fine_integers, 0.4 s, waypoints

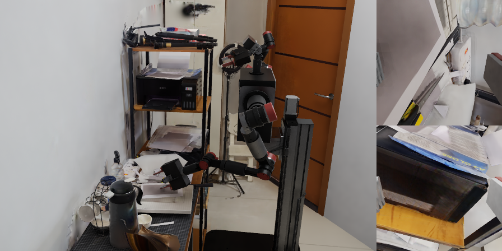R 177 -473 604, 93 0 -36, 12 -94 31, 70. L 464 137 93, 81 -29 -51, 48 -17 86, 70. Camera 84 1768 1005, 13 -93 -34, -99 -14 0
17674,-47306,60399,24074,4064,16527,7000,46365,13693,9347,17901,12626,7279,7000

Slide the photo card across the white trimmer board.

17682,-47311,60432,24066,4055,16553,7000,46393,13495,9147,17890,12573,7335,7000
